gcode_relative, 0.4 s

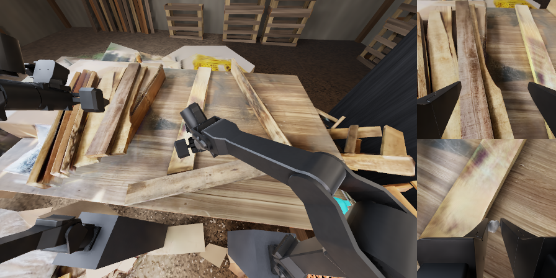R 338 -25 101, 48 26 -84, 46 -89 -1, 13. L 356 312 271, 75 0 -66, 0 -100 1, 86. Camera 49 -88 536, 58 5 -81, 9 -100 0

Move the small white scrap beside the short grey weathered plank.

T1 G91 G1 X-55.8 Y100.8 Z-0.3 A1.8 B-2.7 C13.0 S0.0
